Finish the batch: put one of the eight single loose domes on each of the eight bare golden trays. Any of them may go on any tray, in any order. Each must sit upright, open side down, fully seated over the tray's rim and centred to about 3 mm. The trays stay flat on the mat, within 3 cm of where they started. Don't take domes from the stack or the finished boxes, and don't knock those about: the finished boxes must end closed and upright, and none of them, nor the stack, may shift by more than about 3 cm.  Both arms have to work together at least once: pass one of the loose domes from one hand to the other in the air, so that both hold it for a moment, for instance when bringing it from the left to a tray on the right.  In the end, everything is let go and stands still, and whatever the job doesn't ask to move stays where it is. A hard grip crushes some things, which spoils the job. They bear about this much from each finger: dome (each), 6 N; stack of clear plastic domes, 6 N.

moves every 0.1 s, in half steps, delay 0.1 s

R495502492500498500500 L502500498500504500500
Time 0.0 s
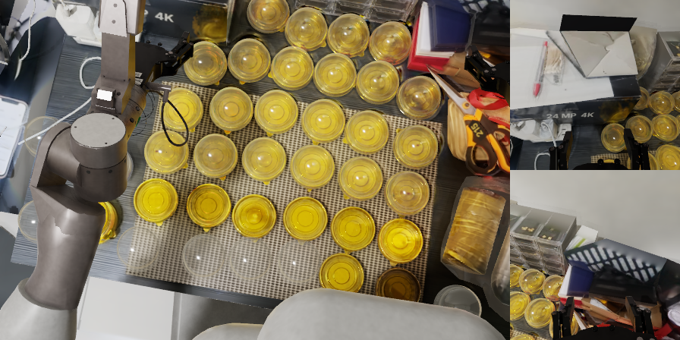C578 R585738343493559580600499509070e592729215 L469739348518559579598496480071e429725225

R491506483500494500500 L504500496498508500500
R477516451498484500500 L507502486494524502500
R467526424498474500500 L509502477492540505500e393434517
R464532406496468498500 L504502468491552509500e363398525
R467538400494464496500 L502504464491560513500
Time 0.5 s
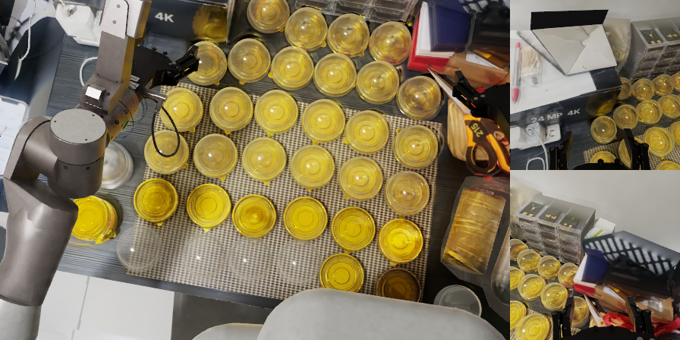C578 R578741330479559578596499526070e599724203 L473739343539563568589495454071e414714228

R469536402492460497500 L501510458491562515500
R474536404492458495500 L497512458493558514500
R480534409491456493500 L497514454493556514500
R482534409489454493500 L497516454493554514500
R488532415489452493500 L495516454495552514500
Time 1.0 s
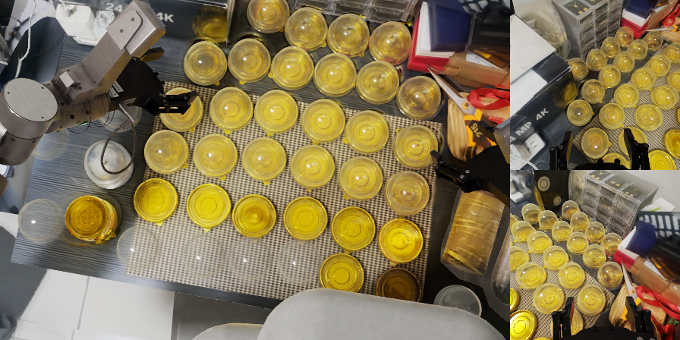C578 R570747310456563564581498558070e614710189 L475741331560570539557497418071e395691235

R492532416489450491500 L495514452497552512500
R497530420489446487500 L493516450497550512500
R499528424489444487500 L491518451499546512500
R507526429491442485500 L490520447501544510500
R512526433493440482500 L490522443499544510500
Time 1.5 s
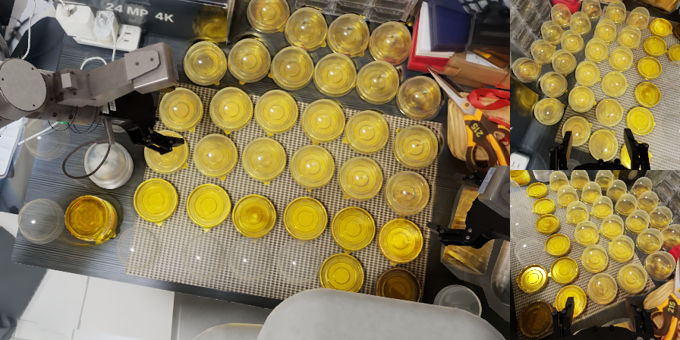C578 R567754288437572528540499592070e631693193 L474746316562578506510500401071e393684241

R514524437495436480500 L486524441499542510500
R514520439497434480500 L486522443501540508500
R520518445501432478500e556426591 L482526437503538508500
R525518446502428476500e549422599 L480528435503536508500e490468497
R533518448504424474500 L477532427501534508500e488464495
